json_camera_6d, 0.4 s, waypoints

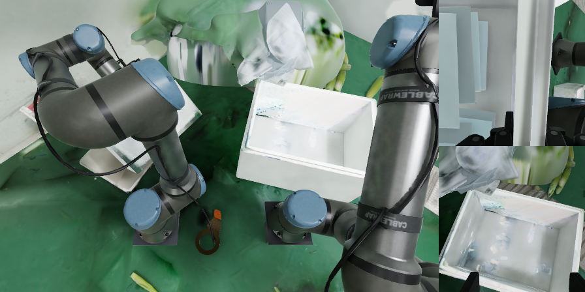R 435 -212 610, 0 2 100, 100 -1 0, 88. L -262 -120 888, 61 72 33, 52 -4 -86, 24. Camera 1204, 0 -49 -87
{"right": {"position": [0.435, -0.212, 0.610], "rotation": [-0.014, -1.000, 0.020, 1.000, -0.014, -0.004], "gripper": 0.088}, "left": {"position": [-0.262, -0.120, 0.888], "rotation": [0.605, -0.691, 0.396, 0.516, -0.039, -0.856], "gripper": 0.024}}

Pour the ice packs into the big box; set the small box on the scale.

{"right": {"position": [0.437, -0.219, 0.594], "rotation": [-0.014, -1.000, 0.020, 1.000, -0.014, -0.004], "gripper": 0.088}, "left": {"position": [-0.240, -0.133, 0.875], "rotation": [0.602, -0.692, 0.397, 0.520, -0.037, -0.853], "gripper": 0.000}}
